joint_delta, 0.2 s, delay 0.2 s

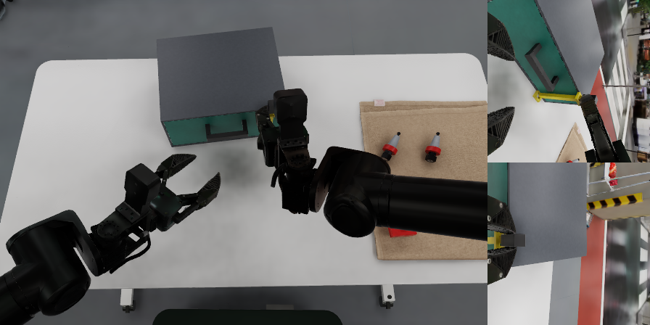R joints -78 -36 108 -104 -97 -9 -59, 588 -57 153, 85 10 -52, 12 -99 0, 16. L joints -19 57 -50 -118 51 15 13, 475 80 119, 71 -56 -42, -62 -79 0, 59. Camera 174 -3 850, 39 1 -92, 0 -100 -1

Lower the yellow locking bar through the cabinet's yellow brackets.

R505505502511499500507484 L500500500500500500500501
